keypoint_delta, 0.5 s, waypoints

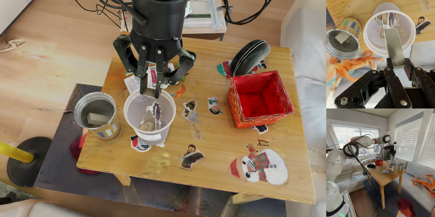R -25 329 212, -12 95 -30, 94 2 -33, 26. Camera 557, -1 89 46, 100 1 0

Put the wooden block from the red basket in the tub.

R489566483524497483475496501
